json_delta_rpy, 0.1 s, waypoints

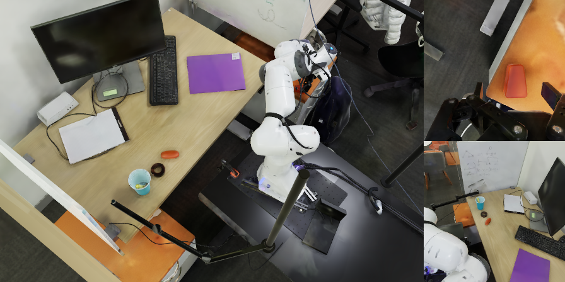R 241 -619 -140, 20 10 -97, 53 -85 2, 88. Camera -263 709 1733, 31 -34 -89, -75 -66 0

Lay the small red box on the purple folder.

{"arm": {"position": {"x": 6.6, "y": -7.3, "z": -0.9}, "rotation": {"roll": -0.6, "pitch": -0.8, "yaw": 1.0}, "grip": 0.99}}
